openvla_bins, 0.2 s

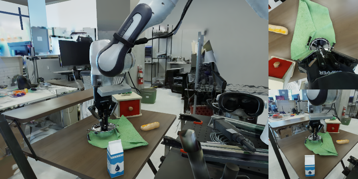R -131 146 757, 1 98 21, -76 14 -63, 17. Camera 356, 0 -98 -21

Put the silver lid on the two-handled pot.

128 128 128 128 128 128 104
